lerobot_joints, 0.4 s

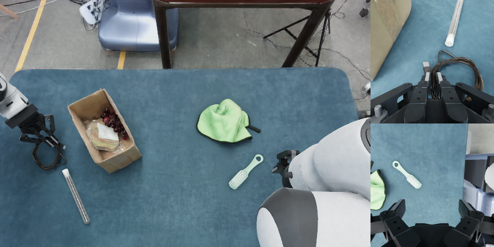R joints 0 -40 -1 -154 1 112 45, 324 -252 305, -3 2 -100, -100 2 3, 85. L joints 25 48 0 -83 -11 95 114, 527 441 50, -44 -42 -79, -75 65 6, 10. Camera 252 -38 876, 39 0 -92, 1 -100 0
{"right_j1.pos": -0.2, "right_j2.pos": -40.4, "right_j3.pos": -0.7, "right_j4.pos": -154.4, "right_j5.pos": 0.6, "right_j6.pos": 112.4, "right_j7.pos": 45.1, "right_grip.pos": 100, "left_j1.pos": 25.0, "left_j2.pos": 48.4, "left_j3.pos": -0.1, "left_j4.pos": -83.0, "left_j5.pos": -11.5, "left_j6.pos": 95.5, "left_j7.pos": 114.5, "left_grip.pos": 12}

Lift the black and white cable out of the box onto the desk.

{"right_j1.pos": -0.2, "right_j2.pos": -40.4, "right_j3.pos": -0.7, "right_j4.pos": -154.4, "right_j5.pos": 0.6, "right_j6.pos": 112.4, "right_j7.pos": 45.1, "right_grip.pos": 100, "left_j1.pos": 25.2, "left_j2.pos": 49.0, "left_j3.pos": -0.2, "left_j4.pos": -82.5, "left_j5.pos": -11.5, "left_j6.pos": 97.0, "left_j7.pos": 114.9, "left_grip.pos": 0}
